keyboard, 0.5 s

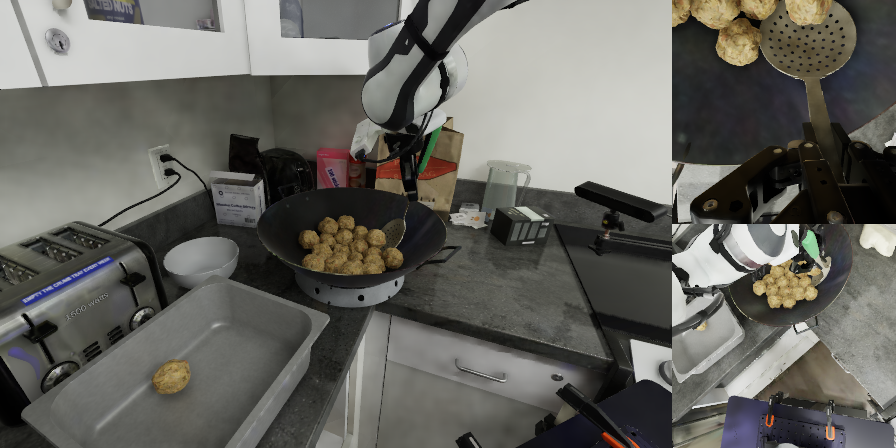R 180 280 703, 26 95 18, 16 -22 96, 18. Camera 492, 0 46 89, 100 -1 0

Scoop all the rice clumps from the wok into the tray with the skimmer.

> a2 f2 s1 k3 j2 x18
